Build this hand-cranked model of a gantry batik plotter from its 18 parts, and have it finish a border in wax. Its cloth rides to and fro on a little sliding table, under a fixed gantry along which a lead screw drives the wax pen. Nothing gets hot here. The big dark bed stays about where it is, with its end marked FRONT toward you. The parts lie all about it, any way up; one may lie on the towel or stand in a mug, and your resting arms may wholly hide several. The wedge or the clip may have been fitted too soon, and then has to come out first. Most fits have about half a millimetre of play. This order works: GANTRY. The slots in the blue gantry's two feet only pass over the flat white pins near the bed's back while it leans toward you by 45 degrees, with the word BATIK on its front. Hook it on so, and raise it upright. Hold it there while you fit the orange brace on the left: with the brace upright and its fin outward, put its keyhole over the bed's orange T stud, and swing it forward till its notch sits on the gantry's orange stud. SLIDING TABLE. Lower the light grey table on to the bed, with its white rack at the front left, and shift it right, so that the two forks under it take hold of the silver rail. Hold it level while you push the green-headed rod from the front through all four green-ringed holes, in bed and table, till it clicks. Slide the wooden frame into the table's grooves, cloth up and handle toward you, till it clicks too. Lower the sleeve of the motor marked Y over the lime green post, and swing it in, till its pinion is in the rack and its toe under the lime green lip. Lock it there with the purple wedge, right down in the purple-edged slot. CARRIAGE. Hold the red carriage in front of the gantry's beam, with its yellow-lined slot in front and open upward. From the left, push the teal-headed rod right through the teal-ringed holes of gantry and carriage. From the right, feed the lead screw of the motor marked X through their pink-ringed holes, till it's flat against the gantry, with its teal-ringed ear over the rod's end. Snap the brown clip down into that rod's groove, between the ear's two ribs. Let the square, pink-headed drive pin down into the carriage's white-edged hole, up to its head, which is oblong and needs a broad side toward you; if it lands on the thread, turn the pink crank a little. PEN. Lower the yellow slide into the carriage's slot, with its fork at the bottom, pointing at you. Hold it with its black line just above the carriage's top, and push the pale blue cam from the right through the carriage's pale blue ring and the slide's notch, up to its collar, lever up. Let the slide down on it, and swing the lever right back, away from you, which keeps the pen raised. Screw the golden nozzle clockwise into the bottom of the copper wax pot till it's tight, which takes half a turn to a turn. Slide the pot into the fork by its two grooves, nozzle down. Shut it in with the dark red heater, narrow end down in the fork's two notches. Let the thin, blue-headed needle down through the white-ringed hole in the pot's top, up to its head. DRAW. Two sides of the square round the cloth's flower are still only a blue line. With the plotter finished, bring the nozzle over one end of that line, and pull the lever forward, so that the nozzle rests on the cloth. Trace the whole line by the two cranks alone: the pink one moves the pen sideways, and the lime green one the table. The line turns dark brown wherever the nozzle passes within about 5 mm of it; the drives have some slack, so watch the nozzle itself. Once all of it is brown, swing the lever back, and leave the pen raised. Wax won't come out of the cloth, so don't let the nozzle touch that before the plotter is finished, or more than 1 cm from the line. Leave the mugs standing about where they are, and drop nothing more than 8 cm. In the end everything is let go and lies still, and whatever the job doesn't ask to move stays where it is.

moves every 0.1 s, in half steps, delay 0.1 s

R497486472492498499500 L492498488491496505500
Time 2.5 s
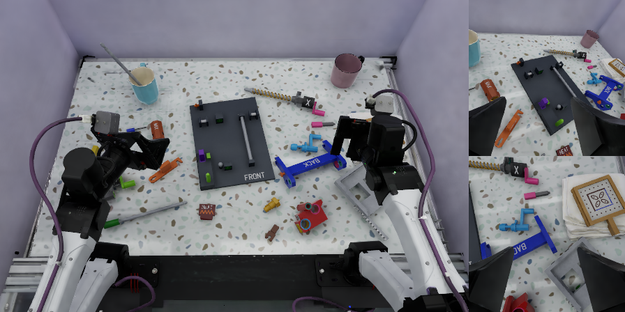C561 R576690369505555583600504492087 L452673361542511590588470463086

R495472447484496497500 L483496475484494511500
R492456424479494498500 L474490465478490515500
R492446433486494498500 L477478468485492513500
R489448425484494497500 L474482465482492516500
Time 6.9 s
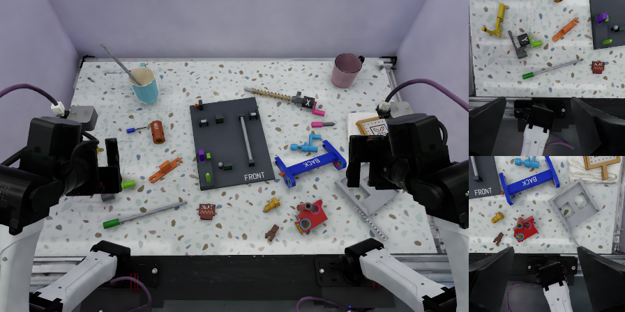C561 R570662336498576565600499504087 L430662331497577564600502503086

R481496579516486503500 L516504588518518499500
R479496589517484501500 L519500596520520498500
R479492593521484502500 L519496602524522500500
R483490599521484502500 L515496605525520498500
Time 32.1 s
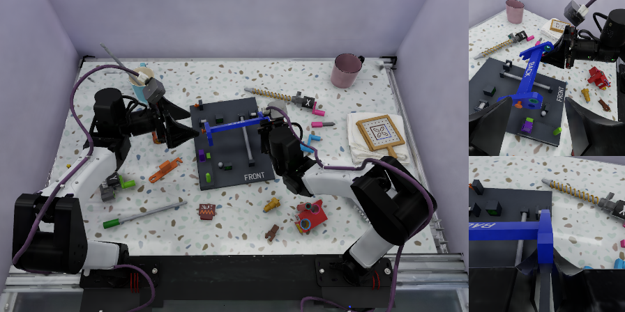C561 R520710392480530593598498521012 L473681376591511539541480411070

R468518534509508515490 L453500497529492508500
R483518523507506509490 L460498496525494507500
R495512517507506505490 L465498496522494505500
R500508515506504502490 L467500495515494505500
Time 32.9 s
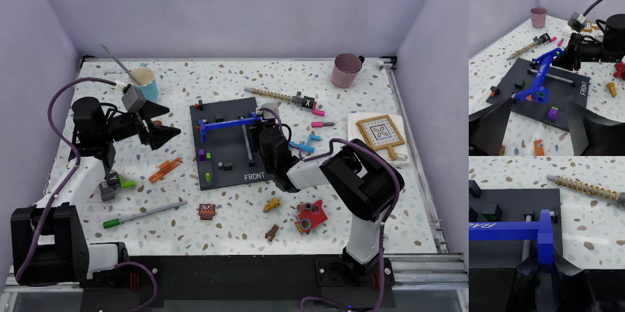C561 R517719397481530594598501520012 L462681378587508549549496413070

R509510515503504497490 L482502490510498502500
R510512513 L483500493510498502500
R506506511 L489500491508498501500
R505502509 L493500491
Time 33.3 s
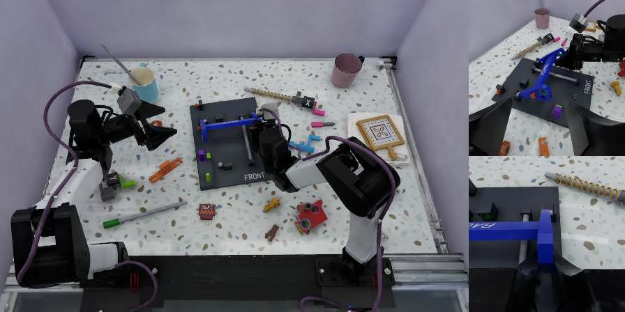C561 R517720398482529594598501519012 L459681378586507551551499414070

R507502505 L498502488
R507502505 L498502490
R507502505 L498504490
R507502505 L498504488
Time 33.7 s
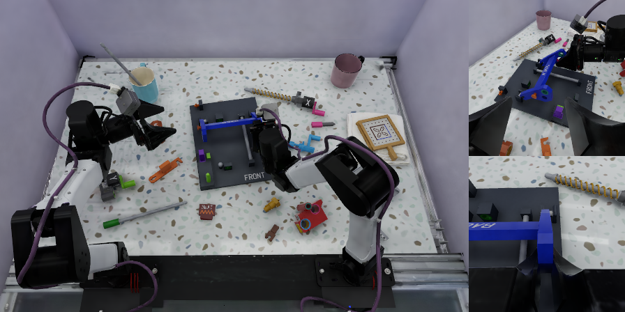C561 R517720398482529594598502519012 L459681378586506551551500414070

R507502505 L498504490
R506500502 L499502493
R506500502 L499502497
R504500502
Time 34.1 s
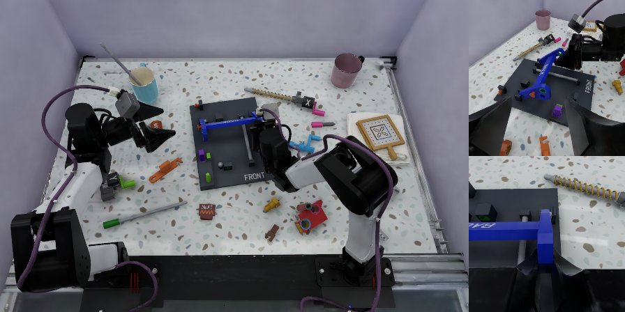C561 R517720398482528594598500519012 L459681376586506551551501414070

hold
hold
hold
hold
hold
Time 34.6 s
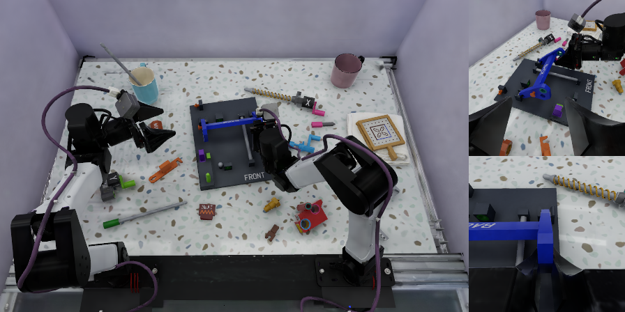C561 R518721399483529594598500518012 L459681376586506551551501414070

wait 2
R504494480496500500490
R509492465
R510490456494500499490
R508486471497500501490
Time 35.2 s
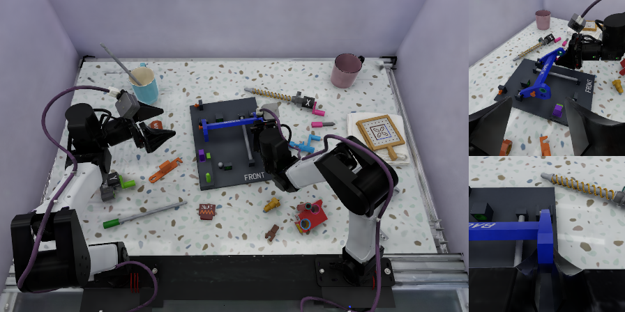C561 R519720397484529594598499517012 L459681376586506551551501414070

R502492486
R494500498498498504490
R493502501500498504490
R491502505
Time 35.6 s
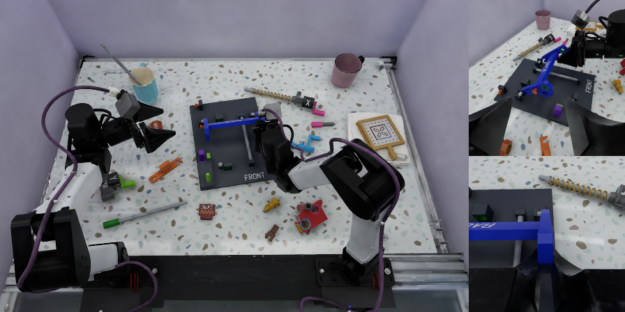C561 R520718397484529595599499517012 L459681376586506551551501414070

R491506507
R490508509
R491510511501498503490
R492506508
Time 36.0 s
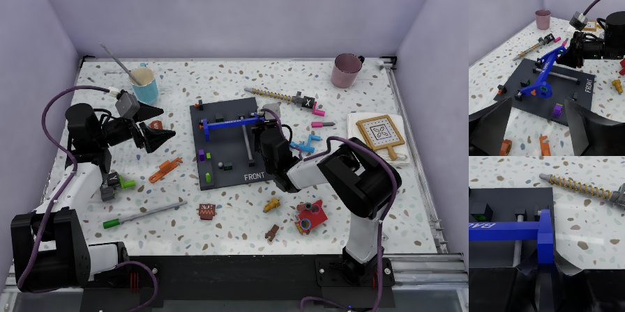C561 R519720398484529594599499517012 L459681376586506551551501414070

R493502506
R496500500
hold
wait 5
R496502500
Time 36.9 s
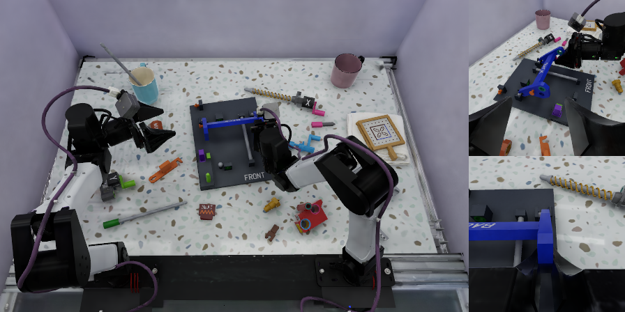C561 R519720399484528595599499517012 L459681376586506551551501414070

R496502500499498502490
R497504501
hold
hold
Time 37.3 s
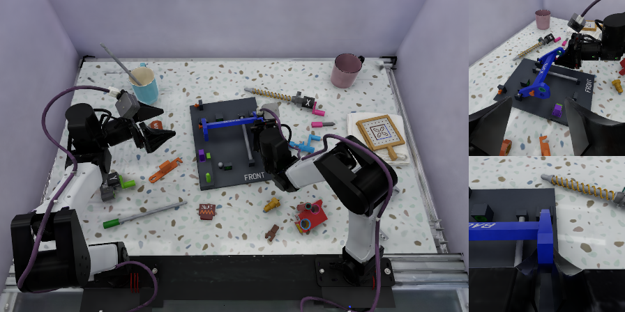C561 R518721399483529594598500518012 L459681376586506551551501414070

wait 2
R496502505
R495504511
R494508513
R496510514
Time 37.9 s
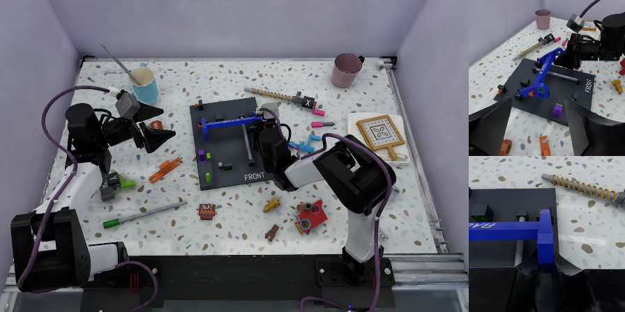C561 R518722400483529594598500518012 L459681376586506551551501414070

R498508510
R498506504
hold
hold
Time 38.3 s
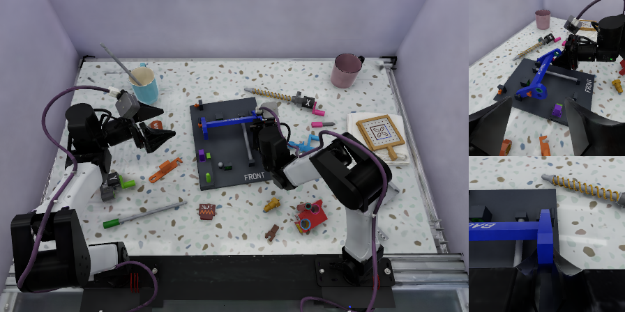C561 R518722401483528594598500518012 L459681376586506551551501414070

hold
R498504504
R496508509
R497512512
R498514514
R499508508
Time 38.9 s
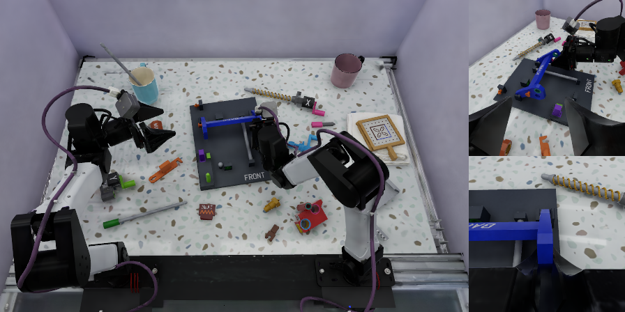C561 R517724403483529594598500517012 L459681376586506551551501414070

R498504504
R498504504
R498504504
R498504504
R498504504
R500504504
R498504504
R498504504
R498504504
R498504504
R500504504
R498504504
R498504504
R503508497484500497490
R507514488467500495490
R507510488458500492490
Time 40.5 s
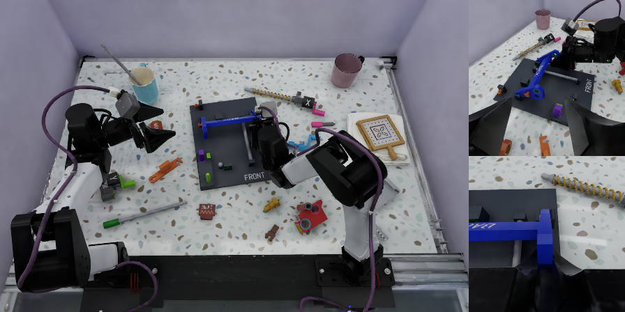C561 R517724403484531594599500517012 L459681376586506551551501414070

R507508488453500493490
R508508486453500493490
R509506484455500493490
R512516483451500492490
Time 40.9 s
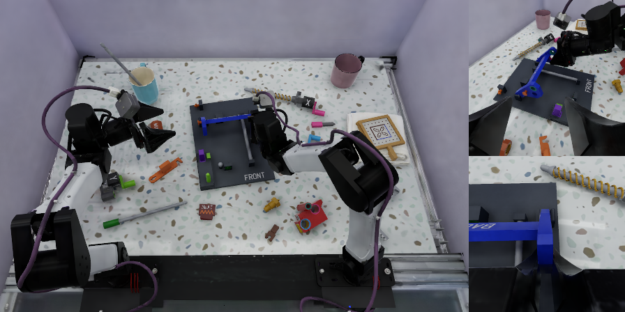C561 R517722404485548586599500517012 L459681376586506551551501414070

R512526481450500489490
R513524480448500490490
R514524478448500488490
R514522478448500488490
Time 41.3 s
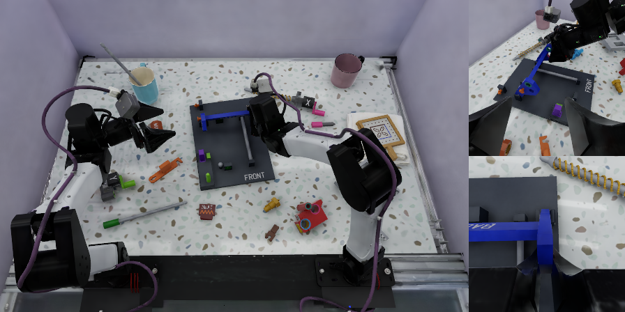C561 R517720405486562578599500517012 L459681376586506551551501414070

R514522478448500488490
R515520476448500488490
R515518476448500488490
R515518476448502488490
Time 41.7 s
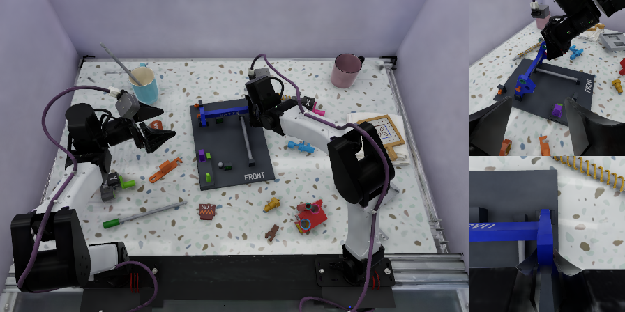C561 R517718407488575565599500517012 L459681376586506551551501414070

R515516476448502488490
R513514480458502492490
R512512483467502495490
R509512484476502496490
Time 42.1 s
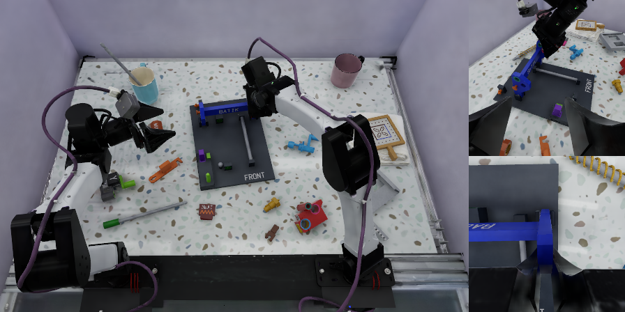C561 R516717409491585551599501517012 L459681376586506551551501414070

R507510488480502496490
R506508492484502497490
R505508493486502498490
R503506497492502499490
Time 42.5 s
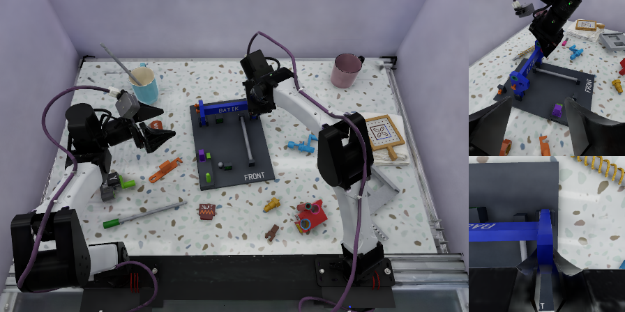C561 R516717410491588547599501517012 L459681376586506551551501414070

R501504503496500500490
R501504503
R501504503
R502504501
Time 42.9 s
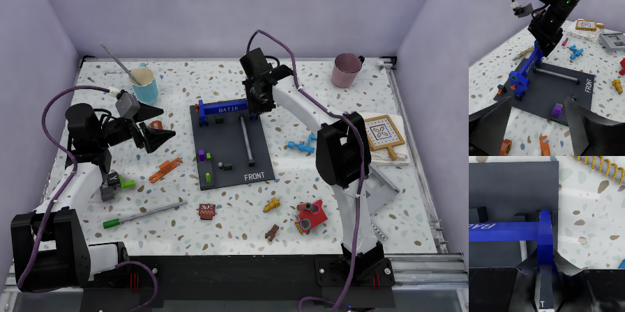C561 R516717410492588546599501517012 L459681376586506551551501414070

R502504501
R502504501
R502504501
R502504501
R500504500
R500504500
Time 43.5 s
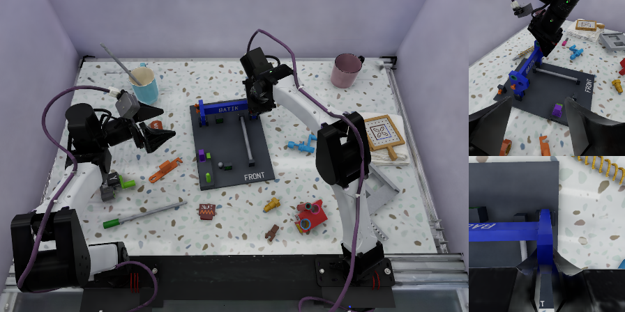C561 R516717410491588546599501517012 L459681376586506551551501414070

R500504500
R500504500
R500504500
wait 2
L502522516488492508467
L502546529477482514467
L499568537468476523475
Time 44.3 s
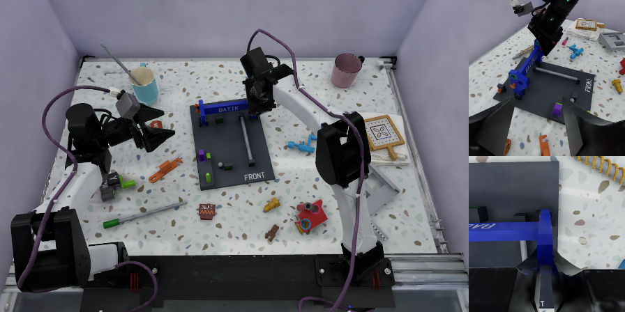C561 R516717410491588546599501517012 L459684377584510553553497416038

L497572536465476531500
L491572525466478538500
L485574513466480542500
L482574496467484547500
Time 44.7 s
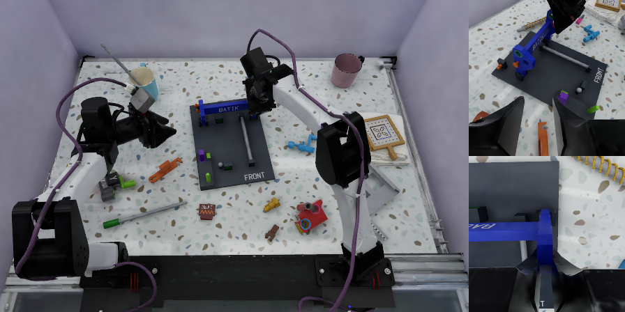C561 R516717410491588546599501517012 L458697381574535558564490424037

L480574487466490548500
L475568476468494549500
L474564469469498550500
L471556461471502553500
